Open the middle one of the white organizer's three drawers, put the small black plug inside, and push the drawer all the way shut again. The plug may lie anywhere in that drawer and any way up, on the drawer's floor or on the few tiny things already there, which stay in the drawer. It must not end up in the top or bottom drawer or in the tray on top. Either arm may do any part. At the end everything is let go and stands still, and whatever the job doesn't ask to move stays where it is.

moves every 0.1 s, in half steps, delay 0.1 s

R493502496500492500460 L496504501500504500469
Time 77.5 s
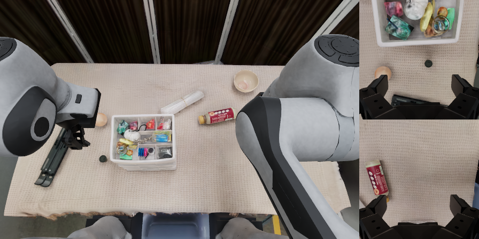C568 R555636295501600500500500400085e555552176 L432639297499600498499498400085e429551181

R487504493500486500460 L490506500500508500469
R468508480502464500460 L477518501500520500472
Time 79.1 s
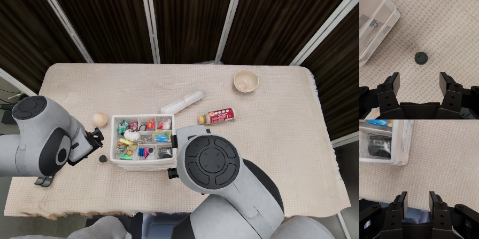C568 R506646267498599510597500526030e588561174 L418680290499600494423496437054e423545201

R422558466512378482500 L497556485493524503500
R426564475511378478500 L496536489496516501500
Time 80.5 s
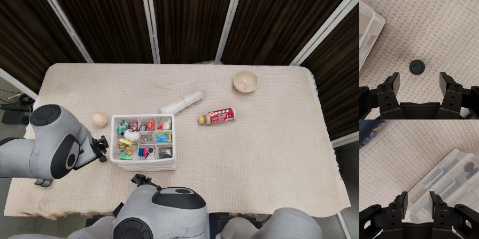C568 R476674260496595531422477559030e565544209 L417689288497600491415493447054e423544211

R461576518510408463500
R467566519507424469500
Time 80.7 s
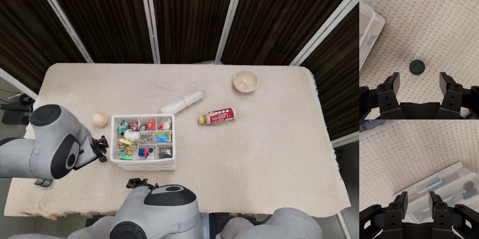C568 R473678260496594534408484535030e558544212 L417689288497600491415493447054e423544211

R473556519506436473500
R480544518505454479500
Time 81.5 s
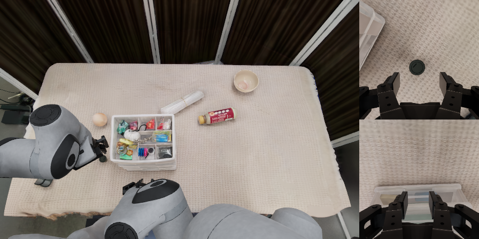C568 R470686263498593537400497500030e546544218 L417689288497600491415493447054e423544211

R497514505
R497512503
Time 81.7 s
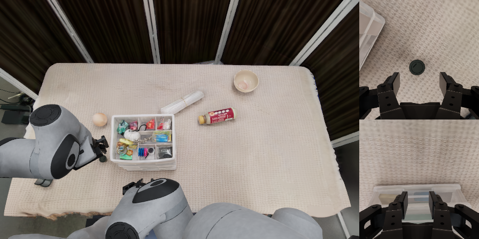C568 R469686263497593537400497499030e545544218 L417689288497600491415493447054e423544211

R497508503
R498502502
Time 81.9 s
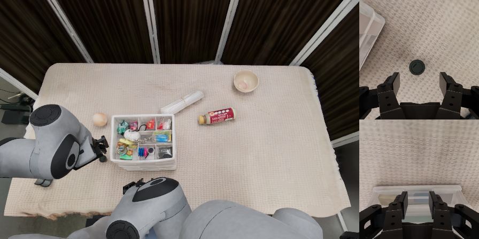C568 R469687263497593537400498498030e544544219 L417689288497600491415493447054e423544211

hold
hold
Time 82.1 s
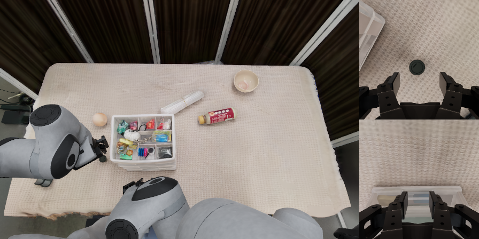C568 R469688263498593537400498498030e543545220 L417689288497600491415493447054e423544211

R500496498
R502496498
R502496498
R502496498
R502496498
R502496498
R502496498
R502502509 L500512500
R502508519 L500526498
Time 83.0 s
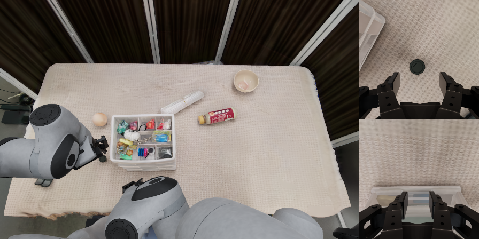C568 R469688264498593537400498498030e543545220 L417689288497600491415493447054e423544212

R503514533 L503548497
R501520539 L504564493
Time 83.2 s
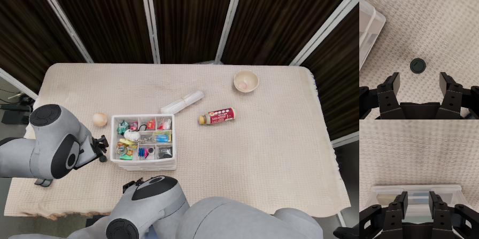C568 R469688265497593537400498498030e543545220 L417690289497600492415493447054e423544213

R499524539 L505572489
R497526530 L505562487
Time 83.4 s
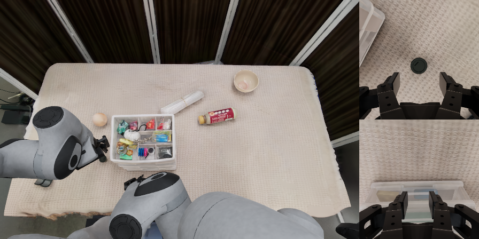C568 R470688267497593538400497498030e543545221 L417693289497600493415494447054e423544217

R494524525 L505554487
R493522523 L507544489
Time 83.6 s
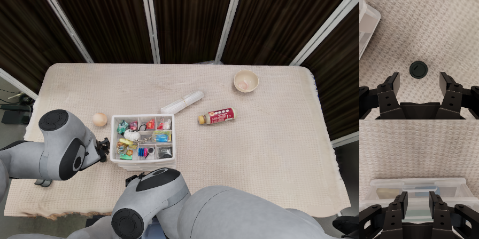C568 R470688269497593538400497498030e542545222 L417697288496600492415493448054e424544223

R491518521 L506536493
R491518521 L505530495
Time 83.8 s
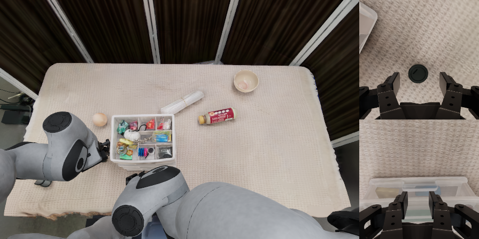C568 R470689271497593538400497498030e541545223 L417700288496600491415492448054e425545227

R492516517 L505526495
R494516517 L503526495
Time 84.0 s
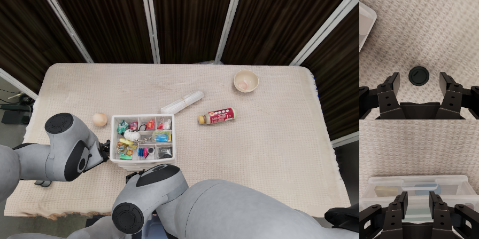C568 R470689272497593538400497499030e540546223 L418702288496600491415492448054e425545230

R494516519 L503526497
R494514519 L503526497
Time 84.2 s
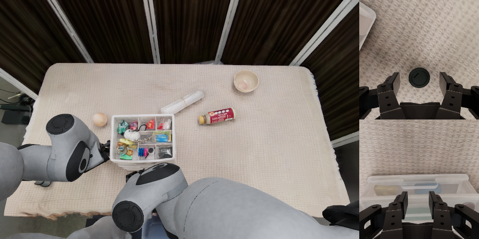C568 R470690273497593538400497499030e540546224 L418703288496600491415492448054e426545231

R494514515 L503522497
R493514511 L503516497
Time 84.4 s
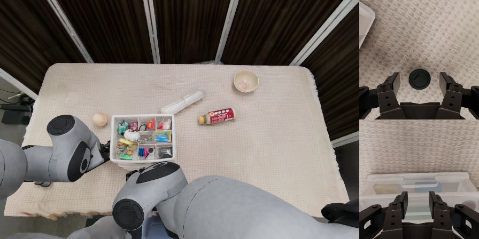C568 R470690274497593538400497499030e539546224 L418704287497600491415493447054e426546233

R494514507 L502512498
R494514507 L502508498
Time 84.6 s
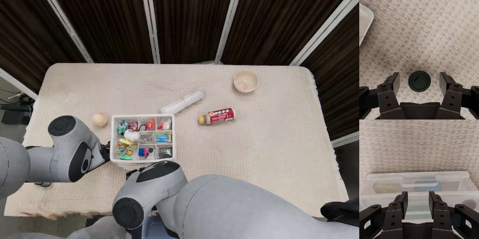C568 R470690274497593538400497499030e539546224 L418705287497600491415492448054e426546234

R494512507 L502506500
R494512507 L502506500
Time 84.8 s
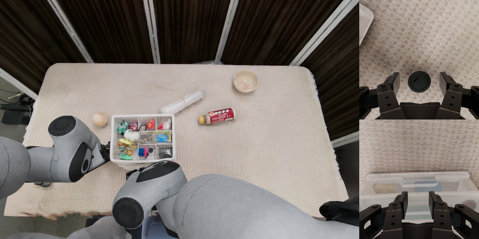C568 R470690274497593537400497499030e539546224 L418705287497600491415493447054e426546235

R495510505 L500506500
R497506503 L500506500
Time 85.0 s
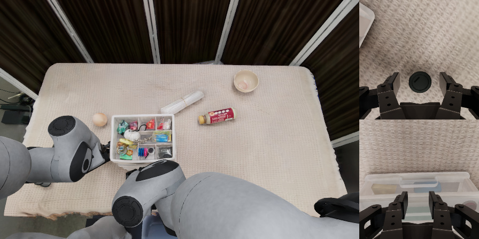C568 R469691275497593537400497499030e538546225 L418705287497600491415493447054e427546235

L498504500
hold
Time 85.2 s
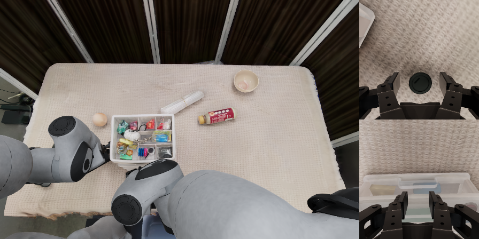C568 R469692275498593537400498499030e536547226 L418706287497600491415493447054e427546236

R502494498
R502494498
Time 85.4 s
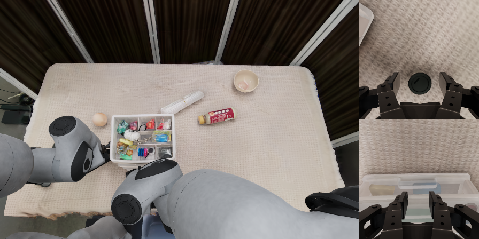C568 R469692275498593537400498499030e536547226 L418706287497600491416493447054e427546236

R502494498
R502494498
R502494498
R502494498
R502494498
R502494498500500500540 L502498498500500498460
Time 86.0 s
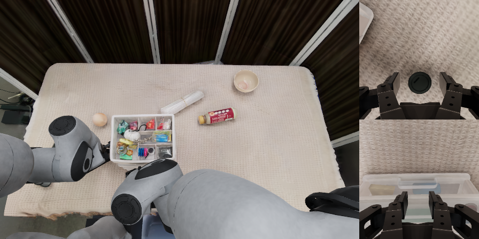C568 R469692275498593537400498498030e536547226 L418706287497600491416493447054e427546236

R502494498500500500540 L502498500500500498460
R502496498500500500540 L502498498500500500460
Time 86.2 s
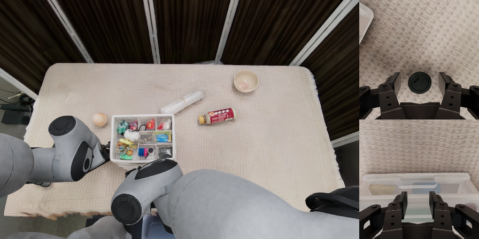C568 R469692275497593537400498498037e536547226 L418706287498600491416493447044e427546236

R502496498500502498540 L502498498500500500463
R502496498500502498532 L502500498500500500473
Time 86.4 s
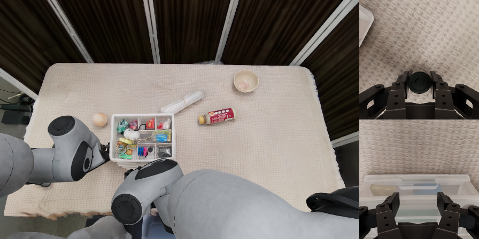C568 R469692275497593537400498498053e536547226 L418706287498600491415493447028e427546236

R502496498502502500532 L502500498500500500473
R502496498500502500533 L502500498500500500473
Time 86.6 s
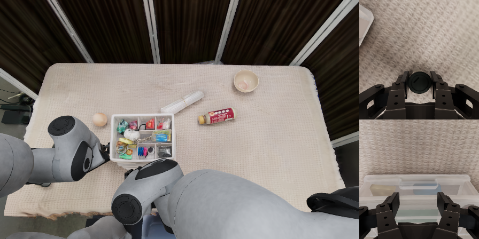C568 R469692275497593537400498498052e536547226 L418706287498600491415493447028e427546236

R502496498500502500533
R502496498500502500533
R502496498500502500533
R502496498502502500533
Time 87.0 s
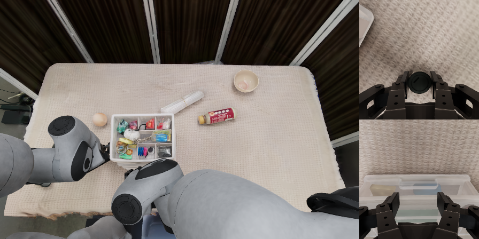C568 R469692275497593536400498498052e536547226 L418706287498600491415493447028e427546236

R502496498502502500533
R500498498500502500533
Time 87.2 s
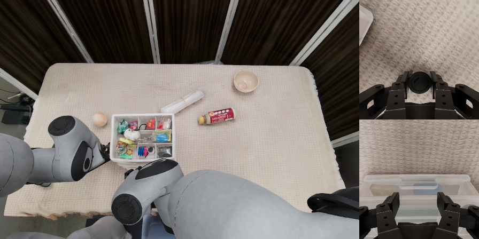C568 R469692275497593537400498498052e537547226 L418706287498600491415493447028e427546236

R500498498500502500533
R498500498500502500533
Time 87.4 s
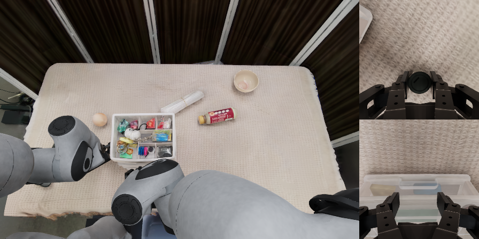C568 R469691275498593537400498498052e537547226 L418706287498600491415493447028e427546236

R499500494500500500533 L500486498
R498500489500500500533 L500474498
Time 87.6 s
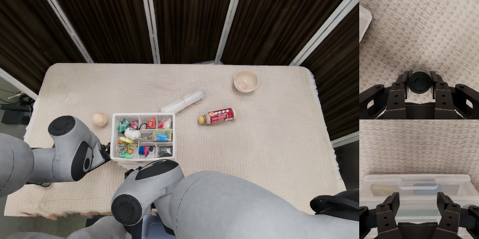C568 R469691275498593537400498498052e537546225 L418706287498600491415493447028e427546236

R499500477498500500533 L501444496
R499500467498500500533 L501414496
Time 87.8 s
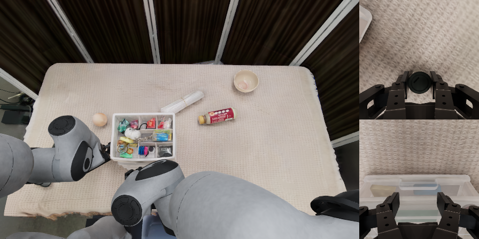C568 R469691274498593537400498498052e537546225 L418705287498599490415493447028e427546235

R499500467498500500533 L498408498500500500490
R500500463498500500533 L498396491500506498490
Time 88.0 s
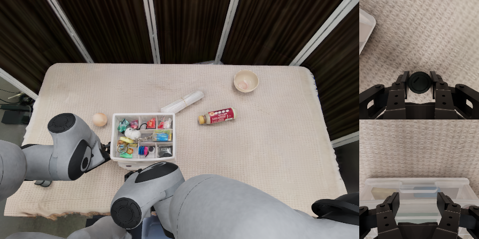C568 R469691272498593536400498499052e538546225 L419701287498599489415492448028e426545229

R499500461496500499533 L496392483498510498490
R500502457496500499533 L498394475498512498490
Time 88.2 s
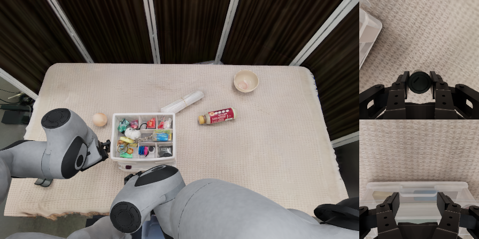C568 R470691270498593536400498499052e538546224 L420695286498599488415492449028e424544219

R500502457496500499533 L499394467497518497490
R499502459496498499533 L499394461495524497490
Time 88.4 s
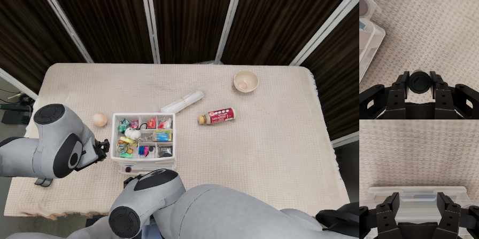C568 R469691267498594535400498499052e539546223 L420688285499599486413492451028e422544209

R501502461496498499533 L500394455493528496490
R500502471498498500533 L495420466496522499490
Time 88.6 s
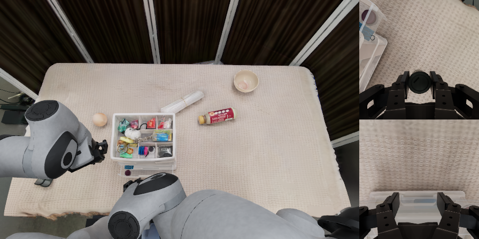C568 R469691264498594534400498499052e540545222 L422681282500599483411493456028e420546199

R499502475498498500533 L495420468496522499490
R499502477498498500533 L497420467494524499490
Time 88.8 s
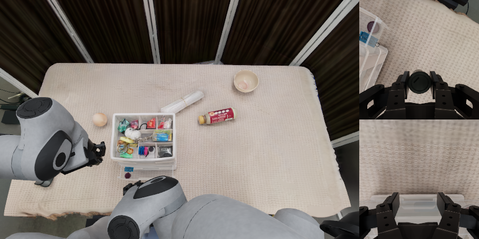C568 R470691262498594533400498499052e540545221 L422675279501598482408493460028e419548191

R499502475498500500533 L499410459490528498490
R499502479498500500533 L498426471495522497490
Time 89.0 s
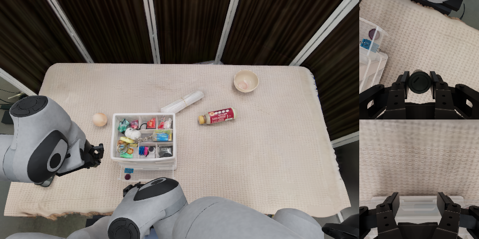C568 R470691260498594533400498499052e541545220 L422670276500598479406493466028e418550185

R498502483498500500533 L504420472495522497490
R499502487498500500533 L507422469493522494490
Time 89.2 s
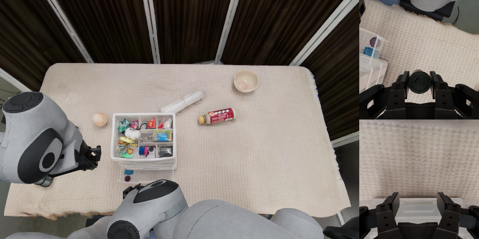C568 R470691259498594533400498499052e541545220 L423665274500597477405493471028e417553180

R498504489498500500533 L510420465491522494490
R498504491498500500533 L511430472493518494490e475532455
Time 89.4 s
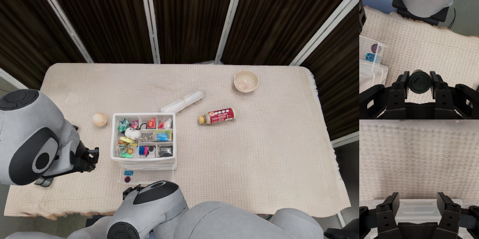C568 R470691258498594533400498499052e541545220 L423661272499597475403493476028e416555176

R500504492498500500533 L512436476495516495490e478530462
R499504494498500500533 L511446480497514495490
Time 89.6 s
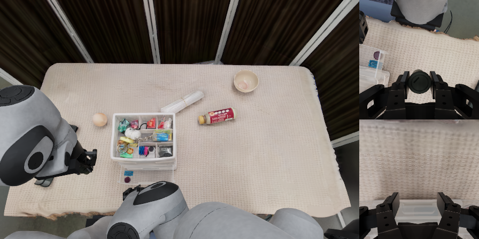C568 R470691258498595533400498499052e541545220 L423656270498596473402493481028e414557174

R499504494498500500533 L508452481497512493490
R499504496498500500533 L506458483497510493490
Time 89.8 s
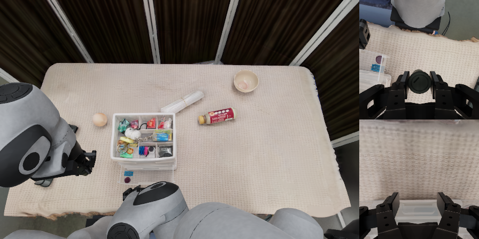C568 R470691258498595533400498499052e541545220 L424653268498596472402493484028e413558172

R499504496498500500533 L506462485497510495490
R499504496498498500533 L505464487497508495490
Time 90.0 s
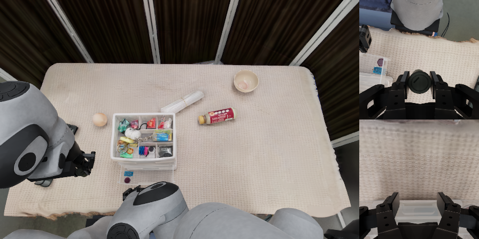C568 R470691258498595532400498499052e541545219 L424651267498596471401494486028e412559171

R498502498500498500533 L505466487497508495490
R498502500500498500533 L507466487497508495490
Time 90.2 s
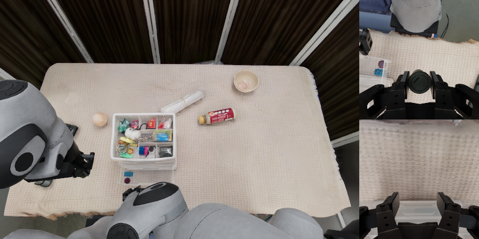C568 R470691257498595532400498499052e541545219 L424650267498595470401494488028e411559170

R498502500500498500533 L505466487497508495490
R498502500500498500533 L505472489499506496490
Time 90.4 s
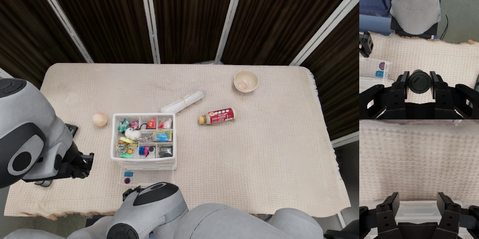C568 R470691257498595532400498499052e541545219 L425648266498595469401494489028e411560170

R498502500500498500533 L504476493
R498502500500498500533 L503482495
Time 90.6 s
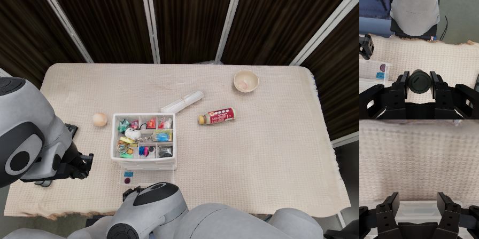C568 R470691257498595532400498499052e541545219 L425647266498595469401495491028e411560170

R498502500500498500533 L503484495
R498502502500498500533 L503484495
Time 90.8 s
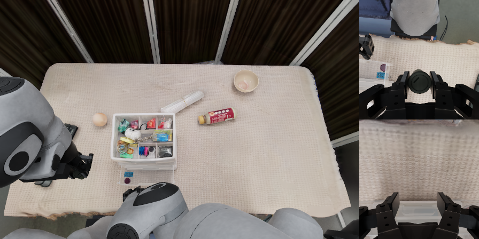C568 R470691257498595532400498499053e541545219 L425647266498595469401495491028e411560170

R498502502500500500533 L503484495
R498502502500500500533 L503486495
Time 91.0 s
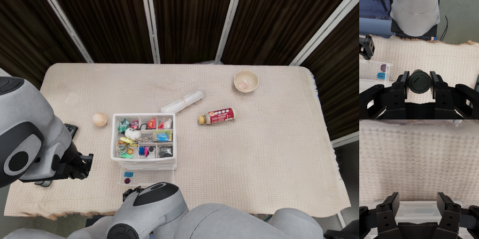C568 R470691257498595532400498499053e541545219 L425647265498595469401495491028e411560170

R498502502500500500533 L501490496
R498502502500500500533 L498494498
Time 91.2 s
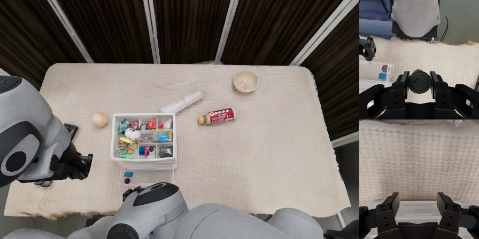C568 R470691257498595532400498499053e541545219 L425645265499595469400496492028e411561169

R498502502500500500533
R498502502500500500533
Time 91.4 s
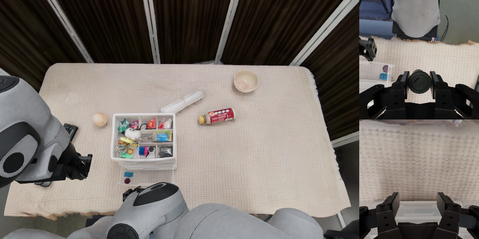C568 R470691257498595532400498499053e541545219 L425645265499595469400496492028e410561168

R498502502500500500533
R498502502500500500533
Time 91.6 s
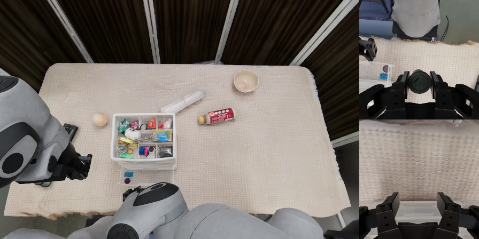C568 R470691257498595532400498499053e541545219 L425645265499595469400496492028e410561168

R498502502500500500533
R498502502500500500533
R498502502500500500533
R498502502500500500533
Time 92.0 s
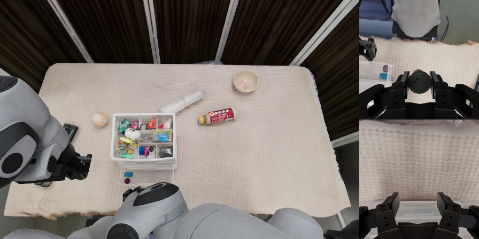C568 R470691257498595532400498499053e541545219 L425645265499595469400496492028e411561168

R498502502500500500533
R498502502500500500533
